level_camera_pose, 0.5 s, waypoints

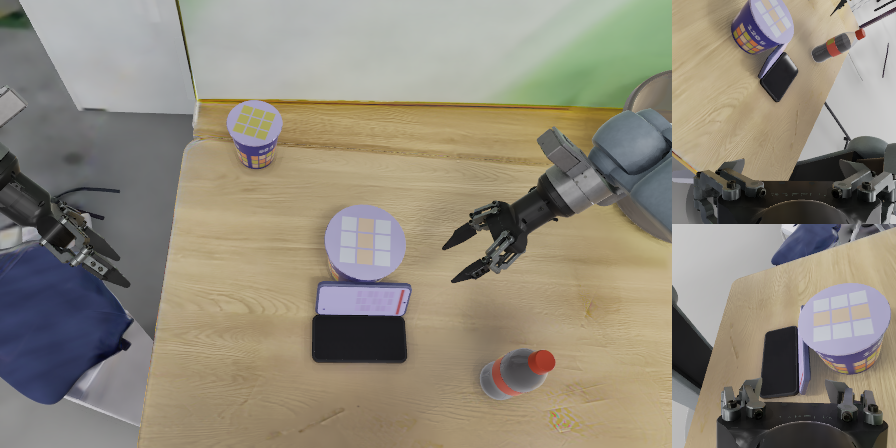R 257 746 301, -64 71 -30, -1 39 92, 68. L -204 665 237, 67 66 -34, 39 -70 -59, 102. Camera 907, 9 90 43, 99 -10 0
R564687325436571470499539592068 L449666309567566466539430441102

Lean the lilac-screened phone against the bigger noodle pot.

R566684325437571469499539592080 L449666309567566466539430440103
